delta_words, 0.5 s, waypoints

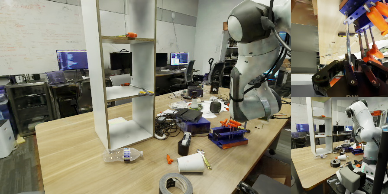R 604 328 810, 44 67 60, -81 1 59, 10. Camera 536, 0 28 96, 100 0 0

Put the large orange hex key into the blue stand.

R left 3 down 3 near 3 tipnear 2 ccw 2 open 18
